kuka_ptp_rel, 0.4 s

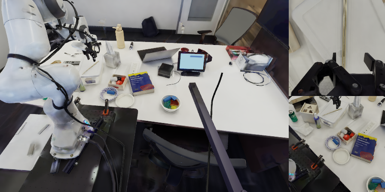R joints 24 49 -13 -91 15 136 25, 665 153 173, -4 2 -100, 39 92 0, 63. Camera -322 -387 850, 66 5 -75, 8 -100 0

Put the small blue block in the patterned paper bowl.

GRIP(61.8)
